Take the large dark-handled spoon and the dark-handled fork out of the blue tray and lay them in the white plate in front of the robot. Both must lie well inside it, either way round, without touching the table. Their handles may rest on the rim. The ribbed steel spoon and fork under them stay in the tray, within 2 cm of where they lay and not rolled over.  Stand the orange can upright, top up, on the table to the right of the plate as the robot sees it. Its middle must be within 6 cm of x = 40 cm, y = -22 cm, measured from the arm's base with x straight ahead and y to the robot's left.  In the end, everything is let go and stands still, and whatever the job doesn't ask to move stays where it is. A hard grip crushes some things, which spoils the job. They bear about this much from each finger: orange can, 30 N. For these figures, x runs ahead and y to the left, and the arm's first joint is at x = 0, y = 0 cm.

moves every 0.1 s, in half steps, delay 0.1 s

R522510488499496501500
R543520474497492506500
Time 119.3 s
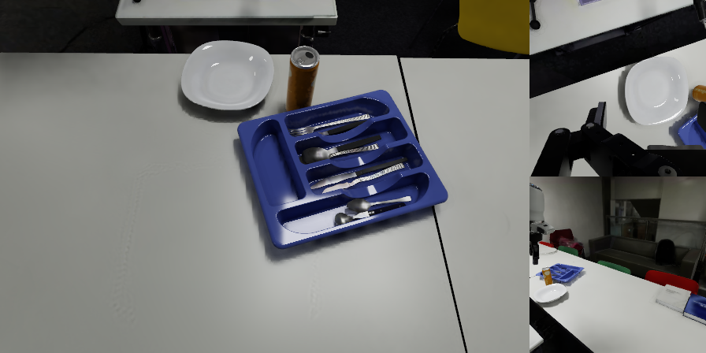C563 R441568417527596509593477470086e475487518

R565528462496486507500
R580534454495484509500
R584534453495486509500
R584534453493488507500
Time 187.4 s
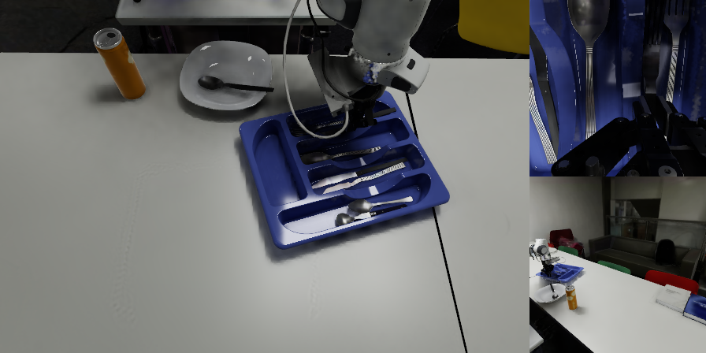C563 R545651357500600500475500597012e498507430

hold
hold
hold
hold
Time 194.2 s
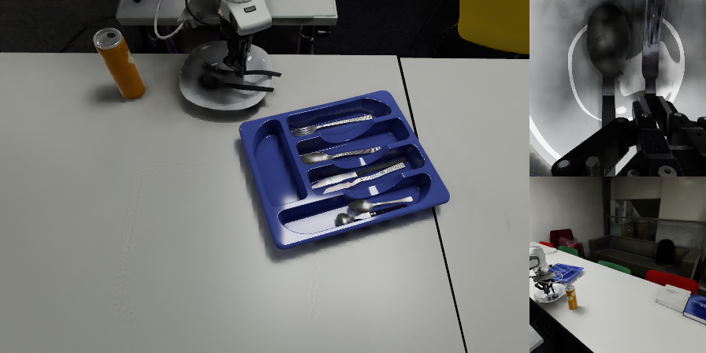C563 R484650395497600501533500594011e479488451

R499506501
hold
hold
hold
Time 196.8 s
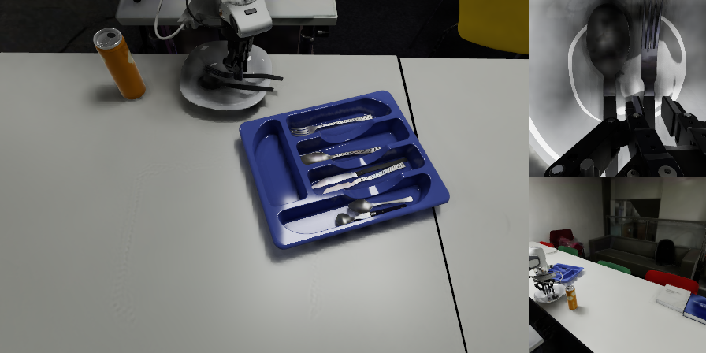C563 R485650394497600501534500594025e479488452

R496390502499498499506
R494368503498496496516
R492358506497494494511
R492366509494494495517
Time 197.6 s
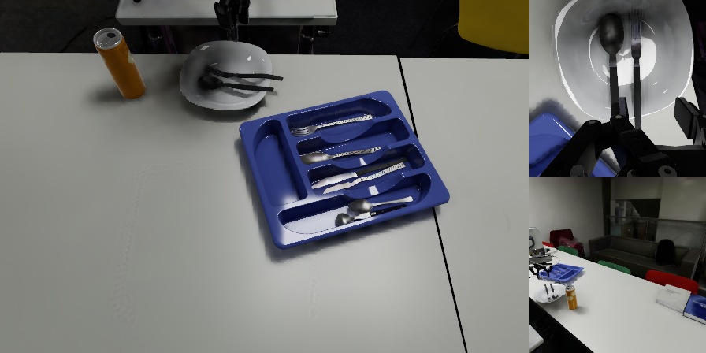C563 R485618394499600501536500593049e476480485

R493504505
R494508500
R494506497
R494504495
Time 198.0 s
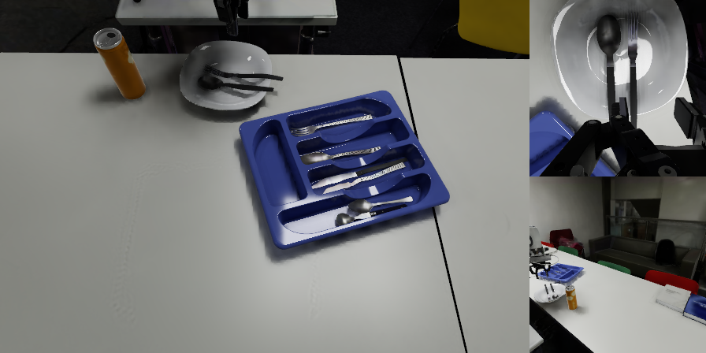C563 R485617395499600501535500594049e476480488

R494504492
R495504493
R500504494
R501504496
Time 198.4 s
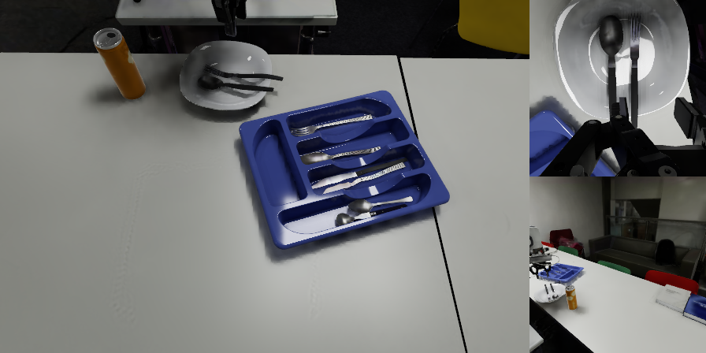C563 R484617395500600500534500594049e476480488

R503504497
R501504499
hold
hold
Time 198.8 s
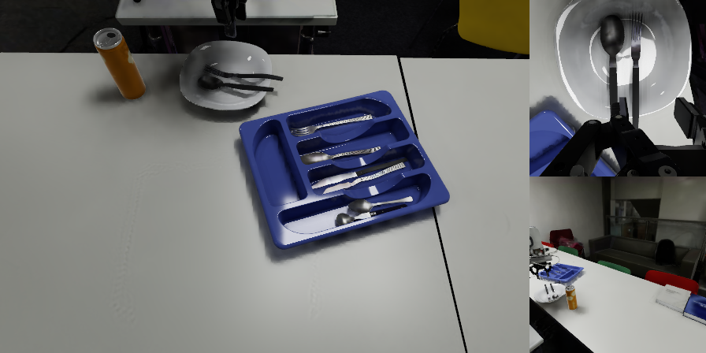C563 R484618395500600500534500594049e476480488

hold
hold
hold
hold
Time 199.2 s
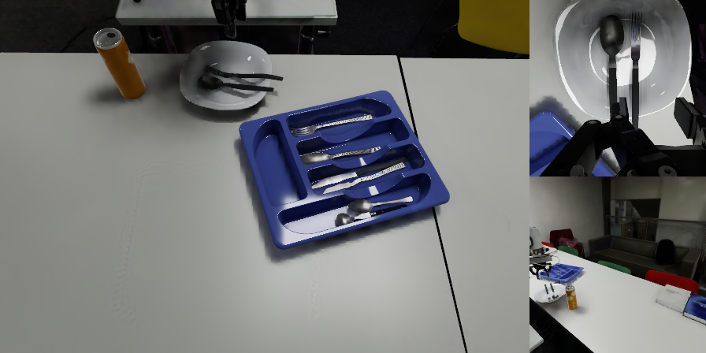C563 R484618395500600500534500594049e476480488

hold
hold
hold
hold
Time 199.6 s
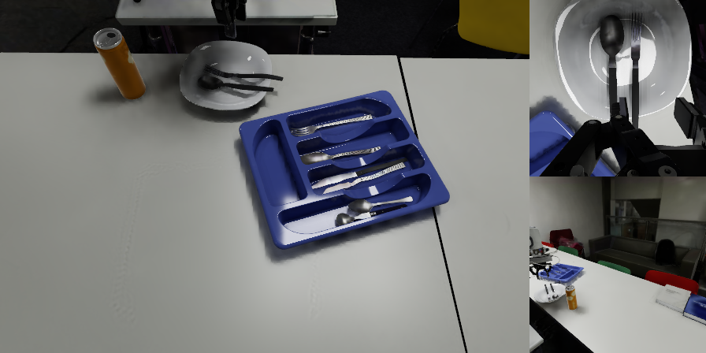C563 R484618395500600500534500594049e476480488

hold
hold
hold
hold
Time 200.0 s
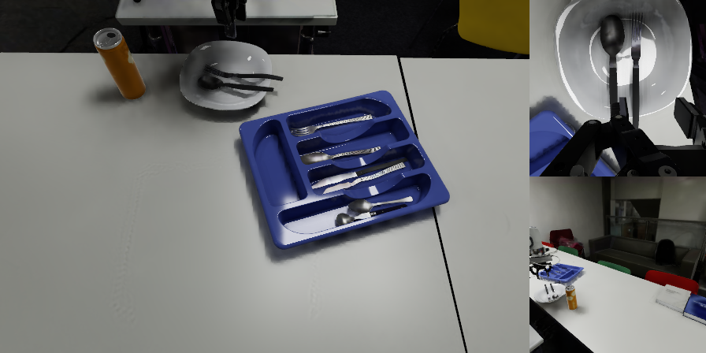C563 R484618395500600500534500594049e476480488

done
